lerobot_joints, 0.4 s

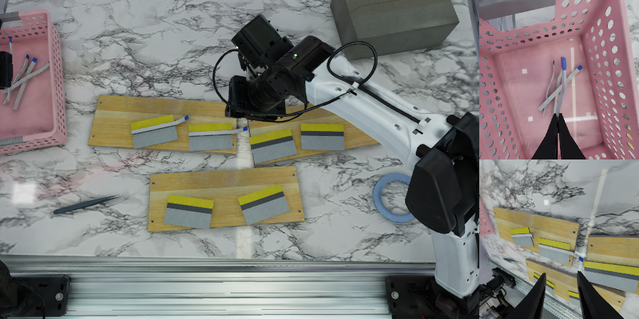R joints 43 127 108 -52 -16 43, 339 -19 101, 5 42 -91, 7 -91 -42, 42. L joints 9 110 79 -40 5 9, 427 451 77, 34 -3 -94, -2 -100 2, 4. Camera 8 -10 849, 30 -1 -95, 0 -100 1
{"right_j1.pos": 43.4, "right_j2.pos": 126.5, "right_j3.pos": 108.1, "right_j4.pos": -52.1, "right_j5.pos": -16.4, "right_j6.pos": 42.8, "right_grip.pos": 44, "left_j1.pos": 8.8, "left_j2.pos": 109.7, "left_j3.pos": 78.9, "left_j4.pos": -40.2, "left_j5.pos": 4.9, "left_j6.pos": 8.8, "left_grip.pos": 4}

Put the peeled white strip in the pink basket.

{"right_j1.pos": 43.4, "right_j2.pos": 127.6, "right_j3.pos": 106.6, "right_j4.pos": -51.9, "right_j5.pos": -15.8, "right_j6.pos": 41.6, "right_grip.pos": 45, "left_j1.pos": 8.6, "left_j2.pos": 111.9, "left_j3.pos": 72.7, "left_j4.pos": -34.7, "left_j5.pos": 3.8, "left_j6.pos": 9.5, "left_grip.pos": 0}
